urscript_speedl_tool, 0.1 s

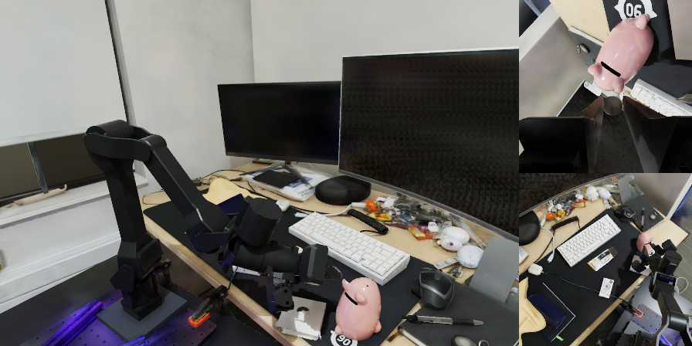R 116 388 500, 91 40 8, -33 57 75, 21. Camera 508, -2 33 94, 100 5 0

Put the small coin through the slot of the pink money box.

speedl(in_tool([0.032, -0.045, 0.010, 0.12, -0.01, 0.55]), a=5)
rq_move(204)
